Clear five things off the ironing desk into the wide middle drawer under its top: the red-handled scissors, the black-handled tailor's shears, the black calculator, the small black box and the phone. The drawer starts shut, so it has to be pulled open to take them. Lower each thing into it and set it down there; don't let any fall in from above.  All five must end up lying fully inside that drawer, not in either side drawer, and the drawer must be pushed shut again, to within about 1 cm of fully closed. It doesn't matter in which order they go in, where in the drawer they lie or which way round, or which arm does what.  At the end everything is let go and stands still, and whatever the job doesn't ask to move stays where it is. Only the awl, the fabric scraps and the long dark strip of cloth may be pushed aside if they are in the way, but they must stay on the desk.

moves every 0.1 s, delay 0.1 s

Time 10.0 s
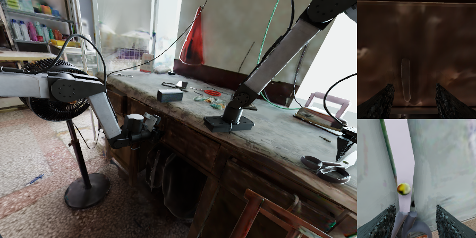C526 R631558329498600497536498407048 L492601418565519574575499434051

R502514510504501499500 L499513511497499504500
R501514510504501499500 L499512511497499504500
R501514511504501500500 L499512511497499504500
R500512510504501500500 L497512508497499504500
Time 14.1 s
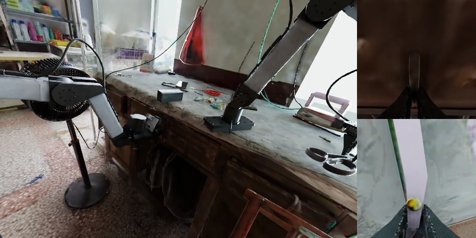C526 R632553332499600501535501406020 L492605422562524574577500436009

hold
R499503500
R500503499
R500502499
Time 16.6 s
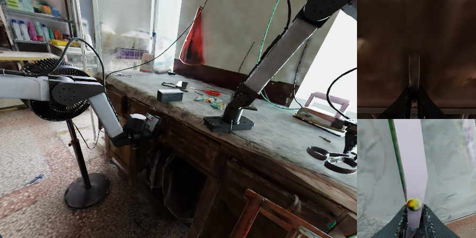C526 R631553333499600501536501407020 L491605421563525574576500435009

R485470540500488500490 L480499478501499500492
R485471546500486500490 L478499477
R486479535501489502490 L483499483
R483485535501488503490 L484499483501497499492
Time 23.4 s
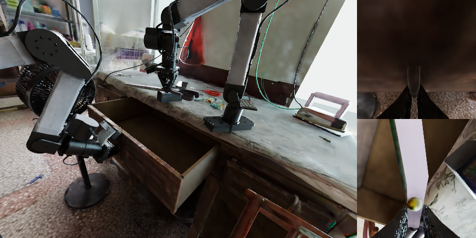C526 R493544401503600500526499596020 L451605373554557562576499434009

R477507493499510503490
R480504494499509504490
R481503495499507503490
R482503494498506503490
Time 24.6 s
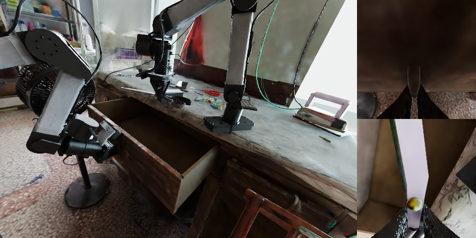C526 R487549399503600501538498592020 L451605373554557562576499434009

R491498495498502502490
R496499496
R499500498
hold
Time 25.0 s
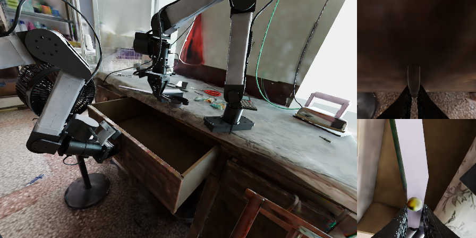C526 R484549398501600500540500592020 L451605373554557562576499434009

hold
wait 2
R493509498500504500490
R485518496500508500490
R480530495501510500490
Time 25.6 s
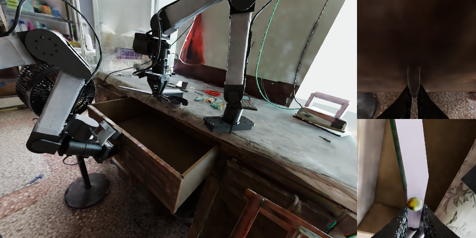C526 R483550398501600499541500591020 L451605373554557562576499435009

R477537496501511501490
R477536499502510502490
R479537501502508503490
R480539502502506503490
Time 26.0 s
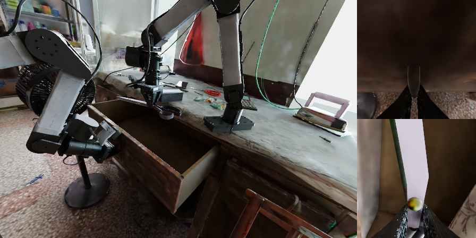C526 R478562395504600499549499587020 L451605373554557562576499435009

R481541503502504503490
R486530503502502503490
R488530502502502503490
R487531501502502504490
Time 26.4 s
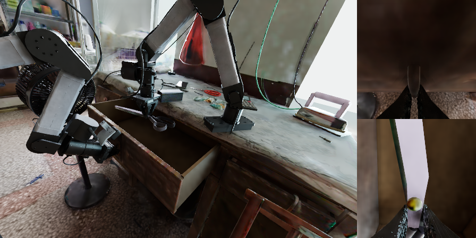C526 R475574396504600499553499585020 L451605373554557562576499435009

R488541500501502503490
R492533500
R493533500
R492533500501502503490
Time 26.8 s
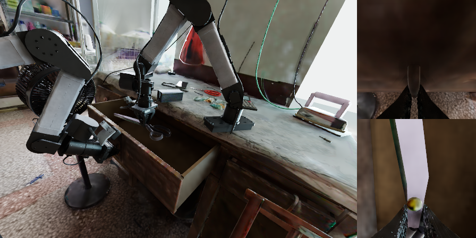C526 R473585396504600499554499584020 L451605373554557562576499435009

R490541499501502503490
R494532499
R495532497500503502490
R493532497499503504490
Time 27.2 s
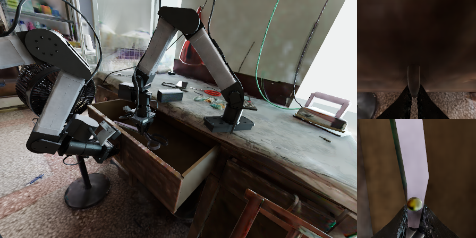C526 R471597395504600499556499583020 L451605373554557562576499435009

R491536496499503504490
R495529496499502503490
R494522492498501504490
R491515490497500505490
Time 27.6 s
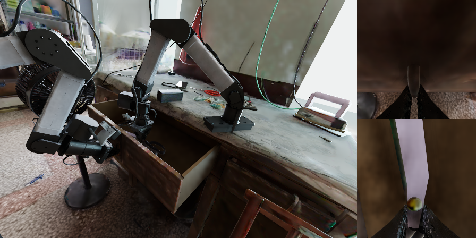C526 R470607394502600498558501581020 L451605373554557562576499435009

R489514489496499506490
R491514489496499505490
R495511491496499504490
R498511494497499502490
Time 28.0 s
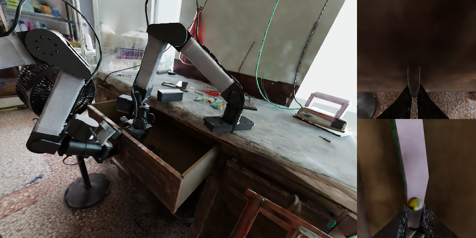C526 R466610392497600495558506582020 L451605373554557562576499435009

R499510495
R499511496
R501512496
R502512496
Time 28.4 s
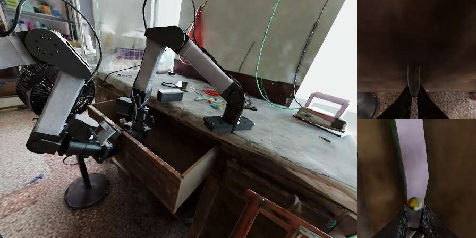C526 R465613391496600494557508582020 L451605373554557562576499435009

R502509496
R502506496
R502503497
R502503497
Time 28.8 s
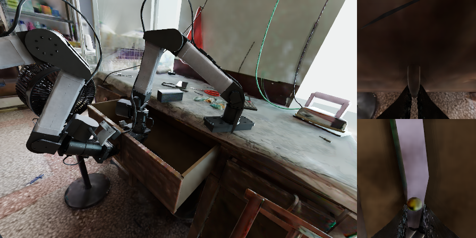C526 R465615391496600494557507582020 L451605373554557562576499435009

R503503497
R503503497
R503503497
R505503498
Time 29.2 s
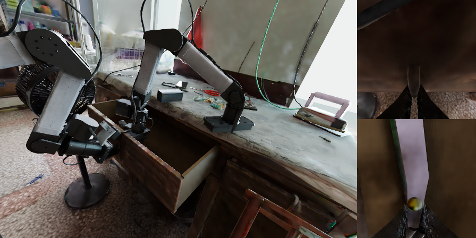C526 R464615391495600493557508582020 L451605373554557562576499435009

R506503498
R506502499
R506501499
R504501500
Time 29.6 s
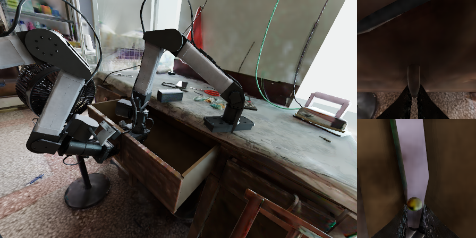C526 R465615390495600493557509582020 L451605373554557562576499435009

R502500500
hold
hold
R500500500500500501514
R500500500500500501514
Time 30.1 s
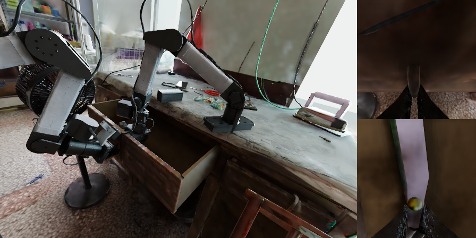C526 R466616390495600493557508582020 L451605373554557562576499435009

R500500500500500501512
hold
R500499502
R500499502
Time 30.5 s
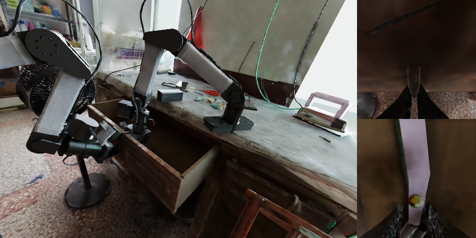C526 R466616389495600492557509582032 L451605373554557562576499435009

R501483506
R502467511500500500500
R501449518500495500500
R499436522499489501500
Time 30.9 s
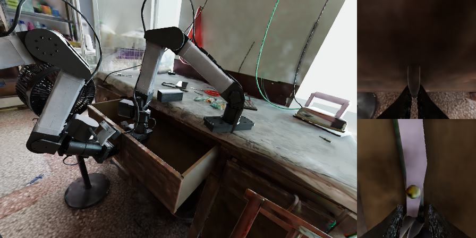C526 R467613390496600492557509582032 L451605373554557562576499435009

R497440519501482501500
R502451511502476500500
R505459504502472498500
R504459504503471498500
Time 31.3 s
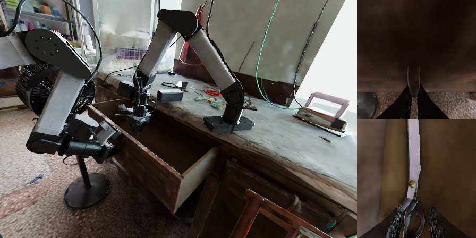C526 R464596395491599492545511589032 L451605373554557562576499435009

R501452507504470500500
R496447511505470502500
R496444513505470503500
R498445514505470503500
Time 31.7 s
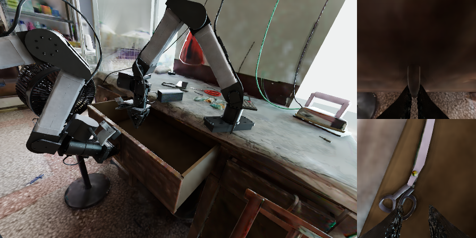C526 R464585395492599492520509598032 L451605373554557562576499435009

R503445515505470503540
R506444517505470503540
R511438522505471505528
R513433524504471506509
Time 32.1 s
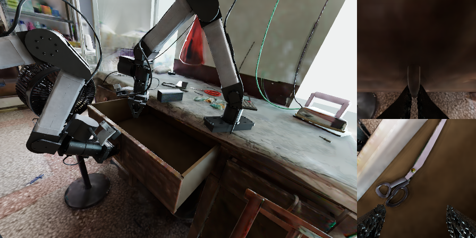C526 R463570398489599493493507600073 L451605373554557562576499435009

R519429528504473507505
R523428528503474508500
R530431527503475508500
R534434525503476508500
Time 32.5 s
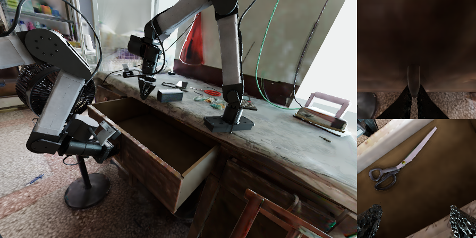C526 R468551408482598494471500596079 L451605373554557562576499435009

R538449523502481505500
R539463521501485502500
R540474519500488499500
R541484519499489497500
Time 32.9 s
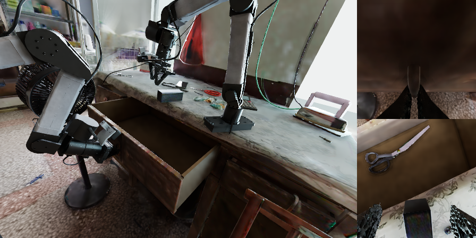C526 R479538417478597495459496591079 L451605373554557562576499435009

R542488519499490497500
R540490517499491498500
R531490510500492498500
R526497505499493498500
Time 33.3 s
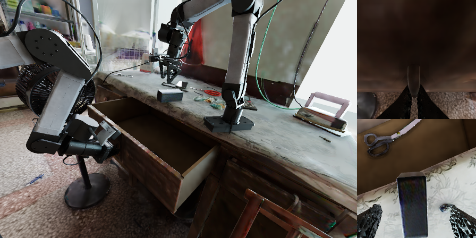C526 R490536426482598494456497590079 L451605373554557562576499435009

R523502502498494498500
R522506502497495498500
R520505504498496498500
R516504503498496499500
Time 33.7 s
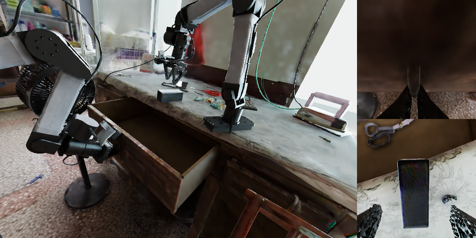C526 R496538428484598493453498588079 L451605373554557562576499435009

R513503501498496499500
R512503501498497499500
R511504502499497499500
R511505502499497499500
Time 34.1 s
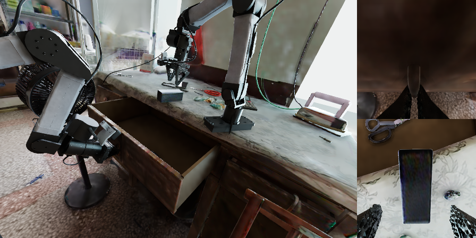C526 R499539429485599492452499588079 L451605373554557562576499435009

R510505503499497499500
R508503503
R505501503
R505501502
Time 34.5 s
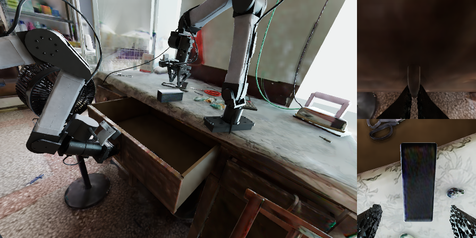C526 R500540429485599491451500587079 L451605373554557562576499435009

R504501502
R504501501
R504501501
R504501501
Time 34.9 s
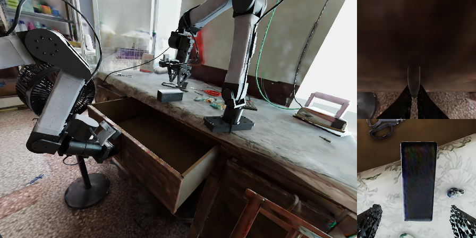C526 R501540429485599491450500587079 L451605373554557562576499435009

R503501500
R502501499
R501501498
R501501498
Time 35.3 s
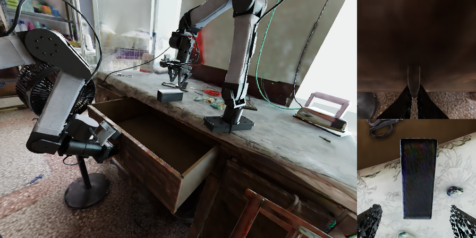C526 R501540430485599492449500586079 L451605373554557562576499435009

hold
R492511495
R485519493
R482522494
R483523497
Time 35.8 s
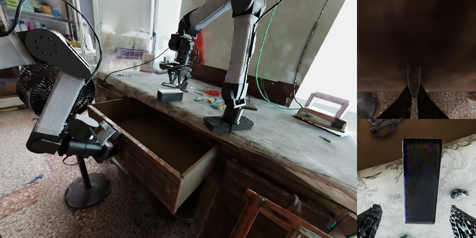C526 R501544429487599490448502586079 L451605373554557562576499435009

R486520500
R490519502502502502500
R490513502
R490511502
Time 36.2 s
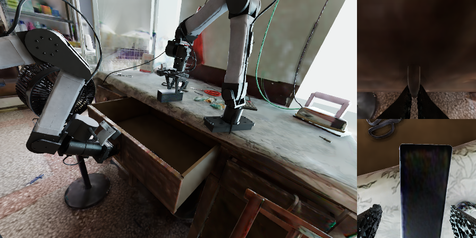C526 R499550428487599489448503585079 L451605373554557562576499435009

R490509502
R492511501
R493511500
R493511500
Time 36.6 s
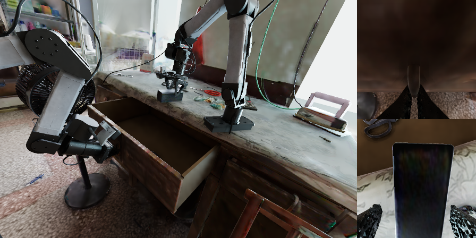C526 R499553428487599490448502585079 L451605373554557562576499435009

R492511500
R492509500
R493506500
R492503500
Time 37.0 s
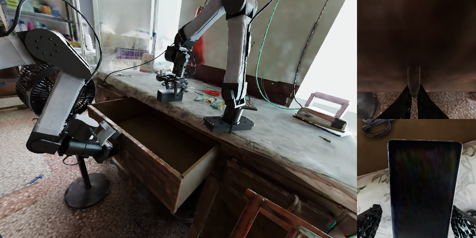C526 R499556428487599490448502585079 L451605373554557562576499435009

R493502499
R493502499
R493502498
R495502498
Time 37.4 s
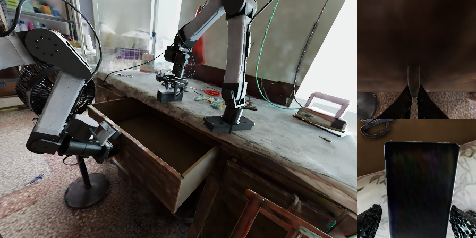C526 R498556428486599491448501586079 L451605373554557562576499435009

R497501500
hold
hold
hold
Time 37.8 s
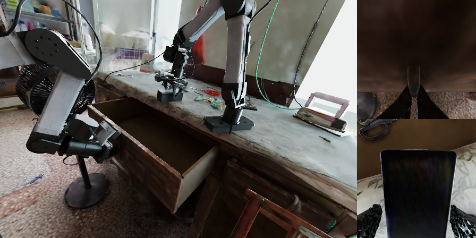C526 R497556428486599491449500586080 L451605373554557562576499435009

hold
R500499500499500500460
R500499500499500500460
R500499500499500500460
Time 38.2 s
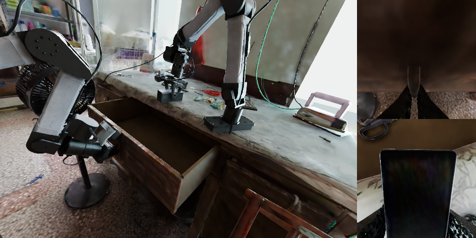C526 R497557428486599491449501586055 L451605373554557562576499435009

R500499500499500500460
R500499499499500500460
R500499500500500500460
R500482500
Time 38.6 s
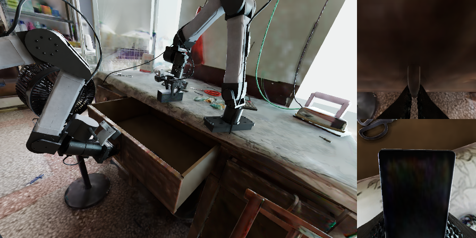C526 R497557428486599491449501586049 L451605373554557562576499435009

R500464500
R500465500
R499472500
R502481498
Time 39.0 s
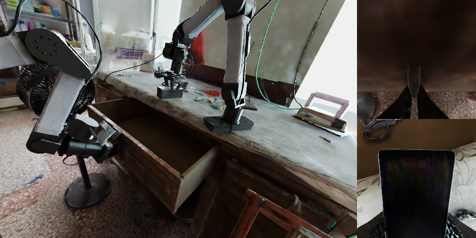C526 R497552429487599490449502586049 L451605373554557562576499435009

R502483498
R500483500502500502490
R499483501503500503490
R498485502503500503490
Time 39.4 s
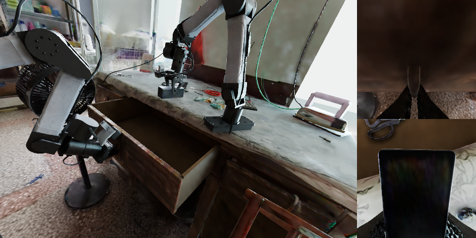C526 R498551427488599488449504586049 L451605373554557562576499435009

R498489503502500502490
R498495502
hold
R500502500
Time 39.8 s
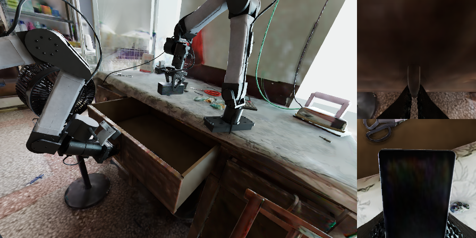C526 R497547428486599491449501586049 L451605373554557562576499435009

R500502500
R500502500
R500502500
R500502500
R500502500
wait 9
R498490493500504500490
R496479486500507500490
R490475476500515500490
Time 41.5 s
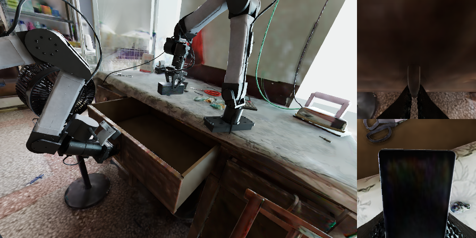C526 R497547427486599490451502587049 L451605373554557562576499435009

R485471469501521501490
R482476466502526501490
R484484466502529500490
R488494466501532499490
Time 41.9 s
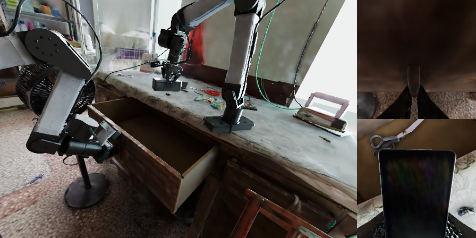C526 R490541418483598492465502593049 L451605373554557562576499435009

R490500468502533498490
R489504473504534499490
R486507477506534501490
R487514480506534502490
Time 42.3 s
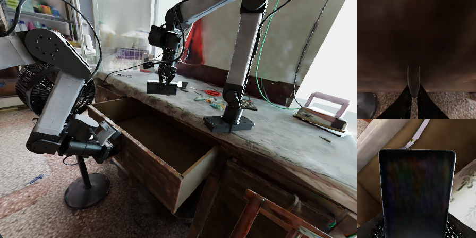C526 R487542404487599492490506599049 L451605373554557562576499435009

R488519482506535503490
R489525485507534504490
R490529487508534504490
R490521496508526505490
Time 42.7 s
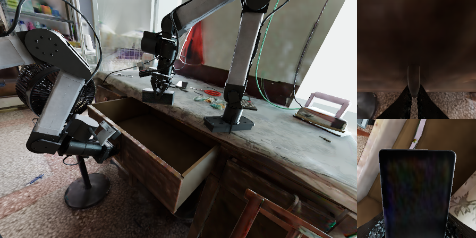C526 R486550393489599496518506598049 L451605373554557562576499435009

R492524498507525505490
R495531498507525504490
R498531497507522503490
R501534494507522502490
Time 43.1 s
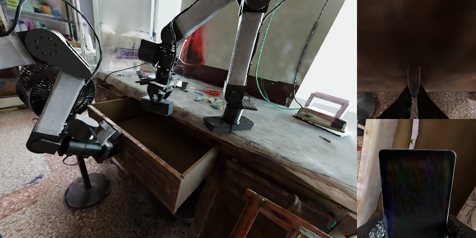C526 R486558389489599500539504592049 L451605373554557562576499435009

R499533494508523504490
R499529496508521504490
R502532495507522504490
R503533495507523505490
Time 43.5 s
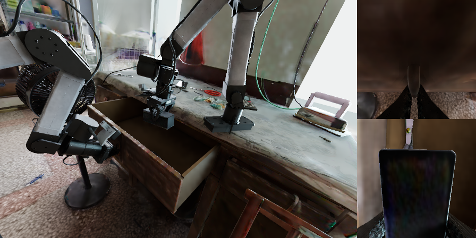C526 R489568383492600503555502583049 L451605373554557562576499435009

R504532495507522505490
R508532493507521504490
R509532493508522505490
R510533492508522505490
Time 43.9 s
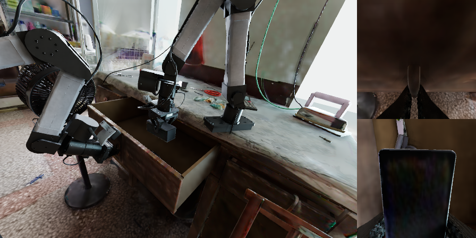C526 R493579378494600506569500572049 L451605373554557562576499435009

R513534492508522505490
R515533493508521506490
R516532493508521507490
R518533498509522506490
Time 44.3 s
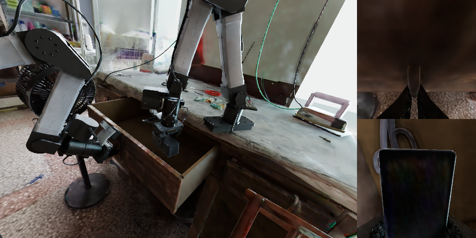C526 R499590372497600509581497559049 L451605373554557562576499435009

R517532503510523506490
R514527507510522506490
R511523510510519506490
R507519511509516506490
